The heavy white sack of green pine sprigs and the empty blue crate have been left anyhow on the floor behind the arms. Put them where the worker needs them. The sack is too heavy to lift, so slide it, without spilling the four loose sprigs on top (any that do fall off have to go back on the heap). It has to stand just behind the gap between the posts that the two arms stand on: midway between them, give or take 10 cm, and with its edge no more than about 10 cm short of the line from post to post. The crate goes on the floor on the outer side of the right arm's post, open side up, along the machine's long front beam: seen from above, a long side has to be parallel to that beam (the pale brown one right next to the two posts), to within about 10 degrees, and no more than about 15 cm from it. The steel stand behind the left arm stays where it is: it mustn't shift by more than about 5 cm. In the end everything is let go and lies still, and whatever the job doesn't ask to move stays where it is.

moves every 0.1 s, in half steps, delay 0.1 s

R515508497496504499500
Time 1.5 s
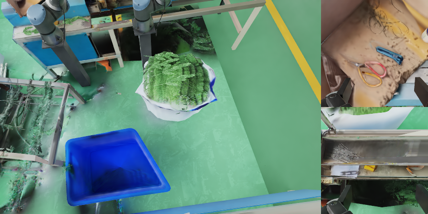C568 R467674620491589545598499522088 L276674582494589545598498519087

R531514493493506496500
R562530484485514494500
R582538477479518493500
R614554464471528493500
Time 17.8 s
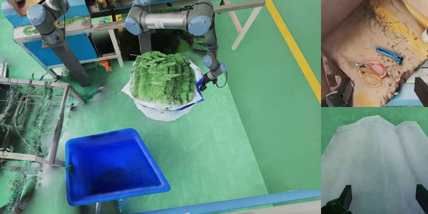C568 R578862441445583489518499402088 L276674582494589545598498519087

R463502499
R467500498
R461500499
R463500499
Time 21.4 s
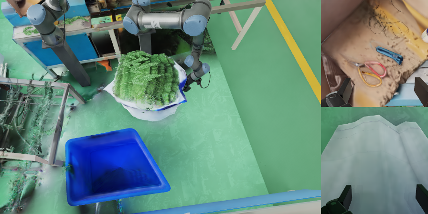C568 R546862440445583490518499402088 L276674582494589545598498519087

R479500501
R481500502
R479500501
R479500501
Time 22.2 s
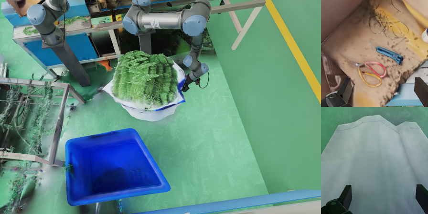C568 R543862439445583490518499402088 L276674582494589545598498519087

R481500502
R481500502
R481500502
R481500502
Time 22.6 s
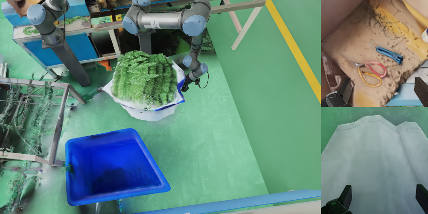C568 R542862439445583490518499402088 L276674582494589545598498519087

R481500502
R483500502
R485500503
R485500503
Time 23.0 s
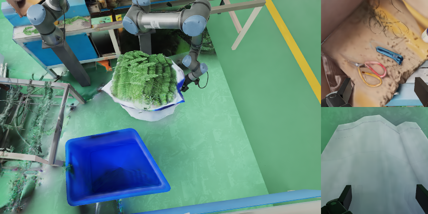C568 R541862439445583490518499402088 L276674582494589545598498519087

R487500501
R500500500500500500500
hold
R502500500
R502502500
R502502500
R501504502
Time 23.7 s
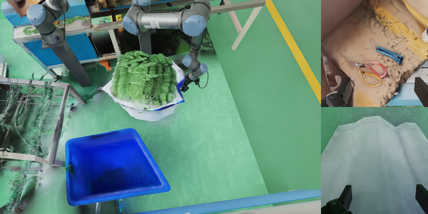C568 R542862439445583489518499402088 L276674582494589545598498519087

R501504502
R501504502
hold
hold
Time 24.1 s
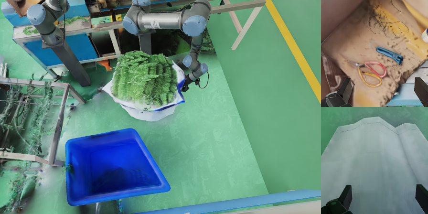C568 R543863439445583489518499402088 L276674582494589545598498519087

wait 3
R496502501
R489502502
R483502502
R475500500
R463500499
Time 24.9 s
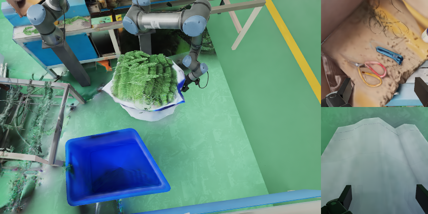C568 R543863439446583489518499402088 L276674582494589545598498519087

R453500499
R461500501
R463500501
R465500500
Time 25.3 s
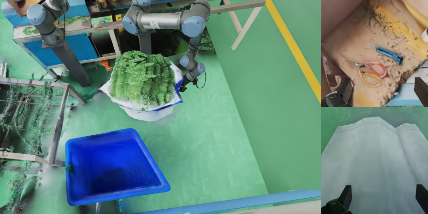C568 R538863439446583489518499402088 L276674582494589545598498519087

R465500500
R459500500
R459502500
R463502499
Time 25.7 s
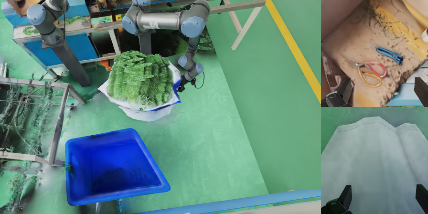C568 R534863438446584489518499402088 L276674582494589545598498519087

R459500500
R458500502
R463500501
R459500500
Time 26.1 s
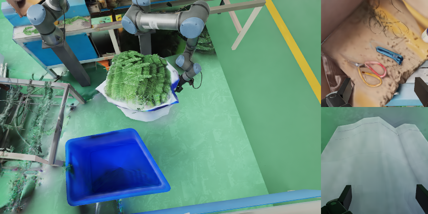C568 R529863438446583489518499402088 L276674582494589545598498519087

R459502500
R463502501
R456502502
R458502502
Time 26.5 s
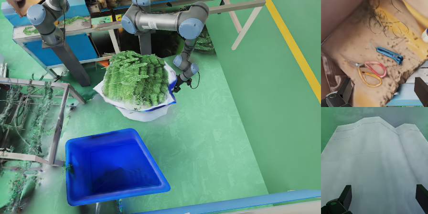C568 R525863438446583489518499402088 L276674582494589545598498519087

R463500501
R458500502
R458500502
R463502501
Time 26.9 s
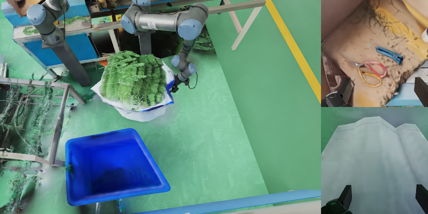C568 R520863437446584489518499402088 L276674582494589545598498519087

R459502500
R459502500
R463500501
R458500502
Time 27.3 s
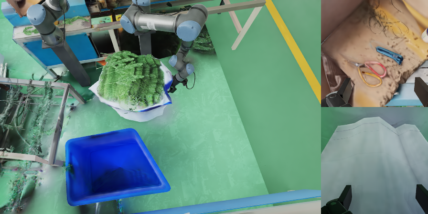C568 R516863437446584489518499402088 L276674582494589545598498519087

R458500502
R463500501
R458500502
R458502502
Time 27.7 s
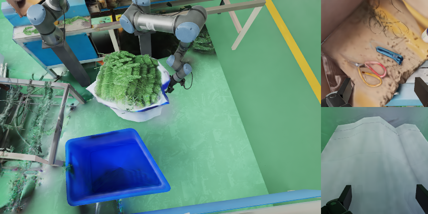C568 R511863437446583489518499402088 L276674582494589545598498519087

R463502501
R458500502
R458500502
R465500502
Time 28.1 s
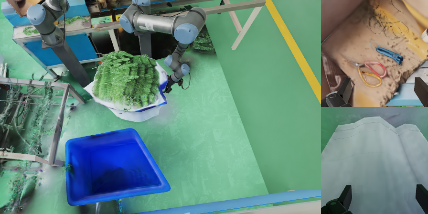C568 R507863436446584489518499402088 L276674582494589545598498519087

R460500503
R460500503
R463500501
R458500502
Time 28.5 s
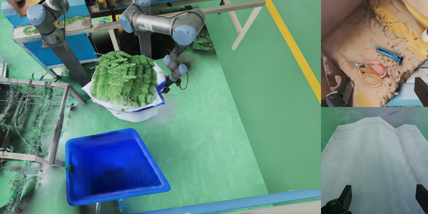C568 R502863436446583489518499402088 L276674582494589545598498519087

R458500502
R465500502
R460500503
R460500503
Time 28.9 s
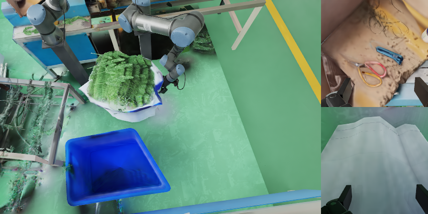C568 R498863436446583489518499402088 L276674582494589545598498519087

R463500501
R458500504
R460500503
R465500502
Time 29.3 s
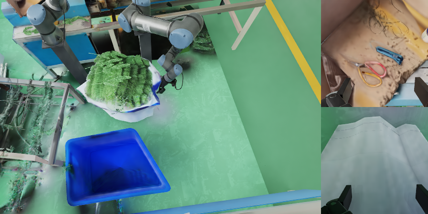C568 R493863435446583489518499402088 L276674582494589545598498519087

R460500503
R460500503
R465500502
R460498503
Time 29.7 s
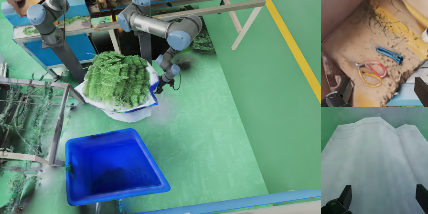C568 R489863435446583489518499402088 L276674582494589545598498519087

R462500503
R465500502
R464500504
R466498504
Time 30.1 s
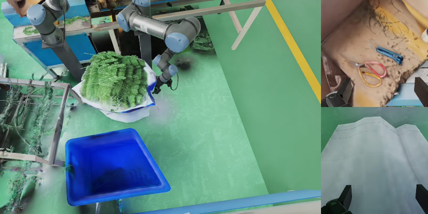C568 R484863434446583489518499402088 L276674582494589545598498519087

R464498504
R470500503
R474500504
R477500503
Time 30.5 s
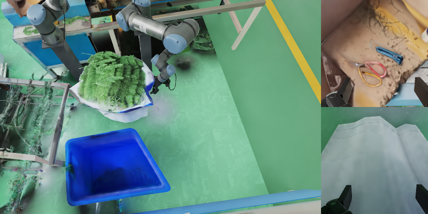C568 R481863434446583489518499402088 L276674582494589545598498519087

R473500502
R470500503
R474500504
R476498504
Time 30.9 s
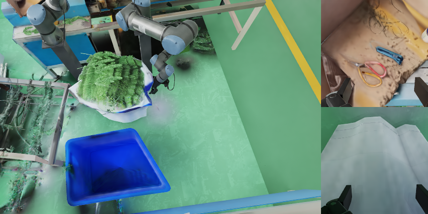C568 R478863434446583489518499402088 L276674582494589545598498519087

R479498503
R476498504
R479500503
R479500503
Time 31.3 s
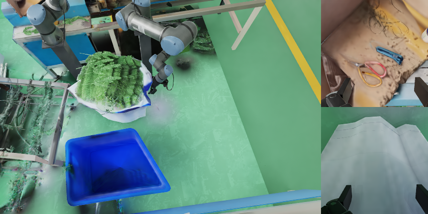C568 R476863434446583489518499402088 L276674582494589545598498519087

R481500504
R481500504
R485500504
R483500504
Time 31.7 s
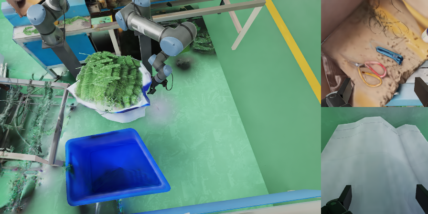C568 R474863434446583489518499402088 L276674582494589545598498519087

R485498504
R483498504
R482498506
R483500504
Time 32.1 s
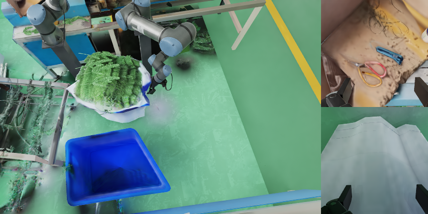C568 R474863434446583489518499402088 L276674582494589545598498519087

R483500504
R483500504
R485500504
R485498504
